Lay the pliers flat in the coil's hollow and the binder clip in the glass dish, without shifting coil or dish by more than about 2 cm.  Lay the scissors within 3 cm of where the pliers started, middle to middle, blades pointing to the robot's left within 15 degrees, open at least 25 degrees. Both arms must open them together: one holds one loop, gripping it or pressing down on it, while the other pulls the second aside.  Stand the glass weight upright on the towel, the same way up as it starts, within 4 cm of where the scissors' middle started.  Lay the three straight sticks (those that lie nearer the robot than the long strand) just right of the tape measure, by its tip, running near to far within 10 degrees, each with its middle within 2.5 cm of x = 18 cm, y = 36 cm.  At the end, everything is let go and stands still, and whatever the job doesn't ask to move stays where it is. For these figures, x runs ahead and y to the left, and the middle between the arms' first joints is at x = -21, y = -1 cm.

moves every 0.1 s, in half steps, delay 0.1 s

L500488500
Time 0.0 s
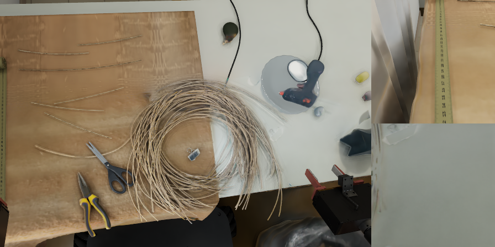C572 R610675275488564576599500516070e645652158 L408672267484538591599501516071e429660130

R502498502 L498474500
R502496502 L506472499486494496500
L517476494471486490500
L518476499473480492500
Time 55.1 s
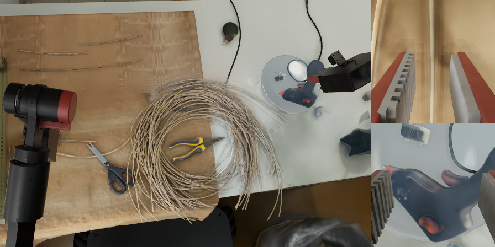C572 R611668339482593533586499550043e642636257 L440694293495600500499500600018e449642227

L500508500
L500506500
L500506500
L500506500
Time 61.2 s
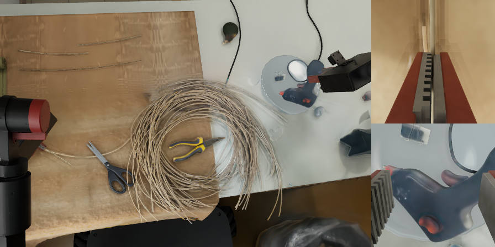C572 R611668339482593533586499550043e642636257 L431692287497600502552500585001e446647222

L489504476502536498500e507514481
L487504476502536498500e507514481
L488504474500536500500e507512483
L486504474500536500500e507512483
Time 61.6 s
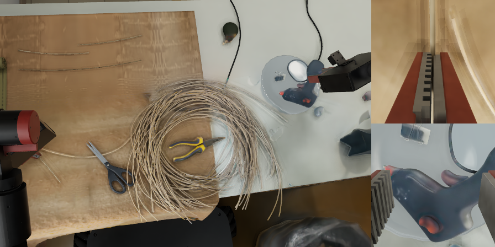C572 R611668339482593533586499550043e642636257 L429693282498600503575499567001e448650218

L486504472500536500500e507512481
L486504472500536500500e507512481
L486504472502534500500e507512481
L488504472502532500500e507512481
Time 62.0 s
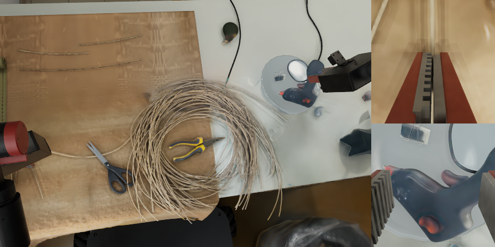C572 R611668339482593533586499550043e642636257 L426694276499600505590499543001e449652215

L488504472500530502500e505510483
L488504474500526502500e504508484
L489504476500524500500e506508487
L491502478500522500500e504506488
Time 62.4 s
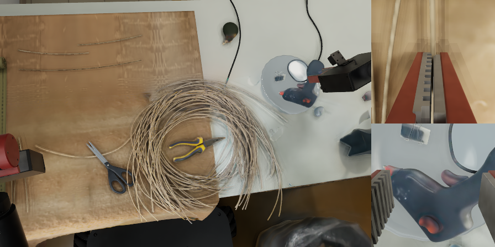C572 R611668339482593533586499550043e642636257 L423695270500600505597499522001e450654211

L493500481500518502500e504506488
L494502485500514502500e503504490
L496502489500510500500e503502494
L497500493500506500500e501502496
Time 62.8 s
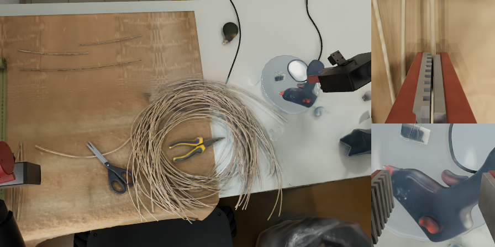C572 R611668339482593533586499550043e642636257 L422695267499600505599500511001e451655210

Le500500498
hold
hold
hold
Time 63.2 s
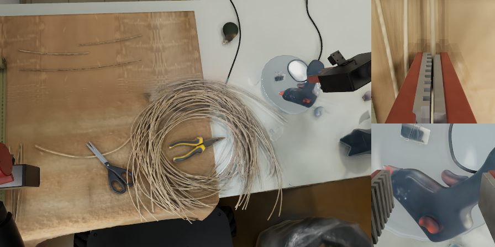C572 R611668339482593533586499550043e642636257 L422695267499600505599500510001e451655209

hold
L500500500500500500517
L500500500500500500517
L500500500500500500509
hold
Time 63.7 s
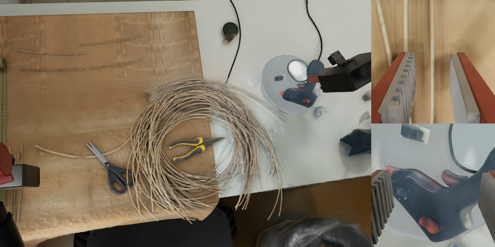C572 R611668339482593533586499550043e642636257 L422695267499600505599500510017e451655209

hold
hold
L500484500
L500468500
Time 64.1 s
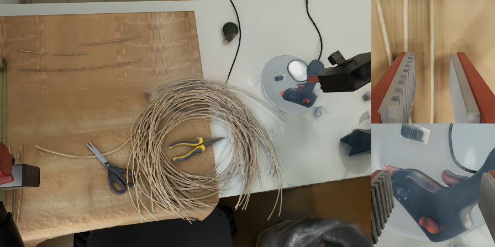C572 R611668339482593533586499550043e642636257 L422694266499600504599500511017e451655210

L500478500
L500494500
hold
hold
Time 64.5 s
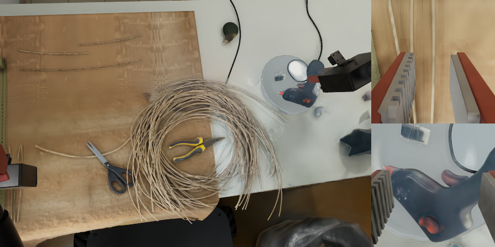C572 R611668339482593533586499550043e642636257 L422691266499600504599500511017e451654211

L502500502e500500500
L511500506500496498500e500500502
L523500510501492494500e500498502
L535500511499490494500e502498502
L545500513497488491500e501498504
L551500514497486491500e501498504
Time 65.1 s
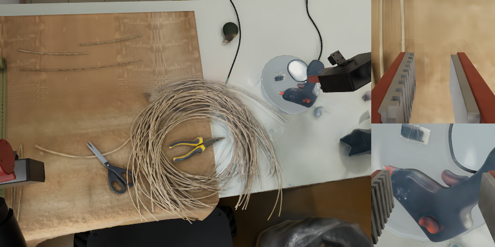C572 R611668339482593533586499550043e642636257 L429691269504600504598495519017e451654212

L557500513495484491500e503496505
L565500510494482489500e503496505
L570498509494480489500e503496505
L570498505491480491500e503496505
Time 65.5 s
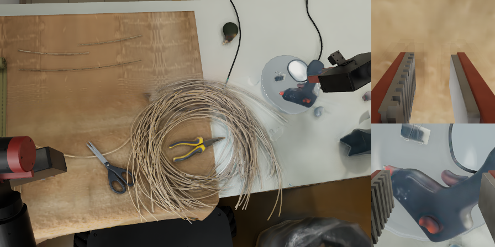C572 R611668339482593533586499550043e642636257 L443691271511599501593489534017e452653213

L571498499489480492500e503496507
L570498494487478492500e503494507
L566498492485478494500e503494507
L565496488484480496500e503494507
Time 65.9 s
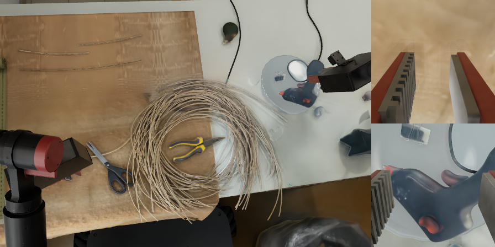C572 R611668339482593533586499550043e642636257 L458691270517598493585489551017e453652214

L559496485486482496500e503496505
L553498482486482498500e504496503
L547498481486482500500e503496505
L541498480486486500500e503496505
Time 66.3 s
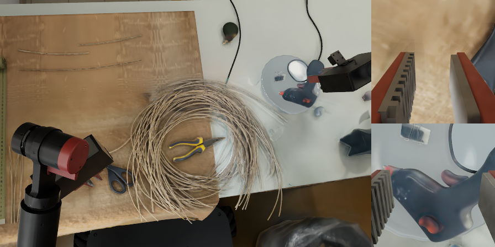C572 R611668339482593533586499550043e642636257 L468690267520597486577493563017e453651215

L535498483488488502500e503496505
L526498486491490503500e502498502
L518498489494492501500e502498502
L511500494496496501500e502498502
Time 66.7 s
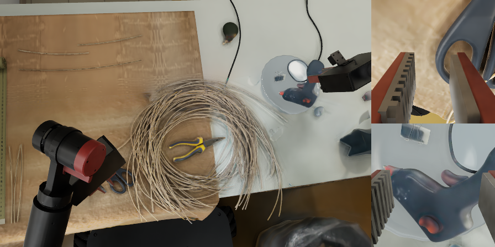C572 R611668339482593533586499550043e642636257 L475689263521596480570499571017e454651216

L504500499e500498502
hold
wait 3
R509512491498496500500e509504491
R535542469498486500500e535518467
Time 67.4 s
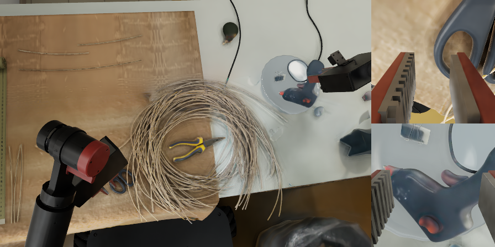C572 R611669338481593532586499552043e645637255 L476689263520596479570500571017e454650216

R563570447498478500500e562530439
R577580431496474497500e574528424
R571566432498476498500e568520427
R547540455500484500500e544510450
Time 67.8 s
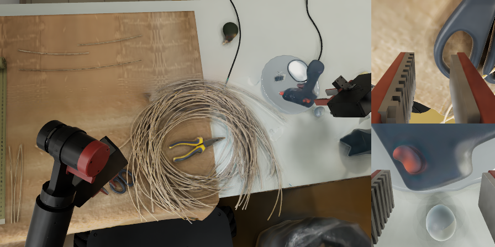C572 R625684325477593527574499567043e655641245 L476690263520596479570500571017e454650216

R519516483e517502480
R503502496
hold
hold
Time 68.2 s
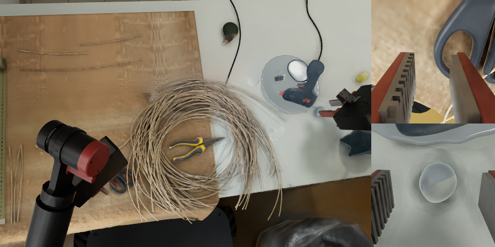C572 R628687322476594526572499569043e659642239 L476690263520596479570500571017e454650216

hold
R497506504 L502504498
R497514506 L502506498
R497516506 L502506498
R497512504 L502506498
R498512502 L502504498
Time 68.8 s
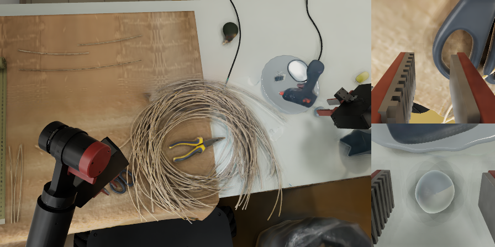C572 R627689324476593527572499569043e658643240 L477690262521596479570500571017e454651216

R500512500 L504504499
R500510500 L504504499
R500510500
R500510500 L500504500
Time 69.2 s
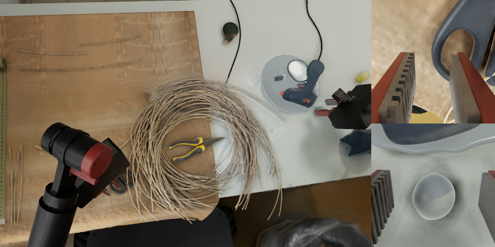C572 R627691324476593527572499569043e658643239 L477691262520596479570500571017e454651215

R500508500 L502504500e488504500
R500506500 Le488504500
R500506500 L500502498
R500506500
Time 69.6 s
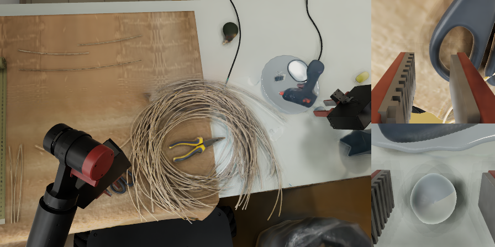C572 R627692324476593527572499569043e658644239 L478692262520596479571500571017e453651215

R500506500 L500502500
R500506500
R500506500 L502502500
R500506500 L502502500
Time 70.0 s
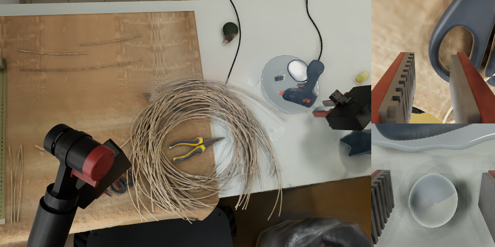C572 R627693324476593527572499569043e658644239 L478692262521596479571500571017e453652215

R500506500 L500502498
R500506500 L500502498
R500506500 L502502500500498500500
R500506500 L502502500
